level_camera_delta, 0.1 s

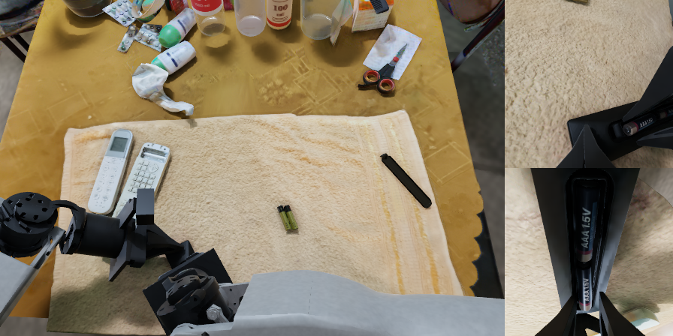R -125 552 32, -27 93 23, -84 -12 -53, 19. L -149 558 78, 77 63 -6, 19 -32 -93, 0. Camera 584, -4 93 36, 100 5 0

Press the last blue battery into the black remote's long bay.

R500496503494499498501 L498509497499499502500
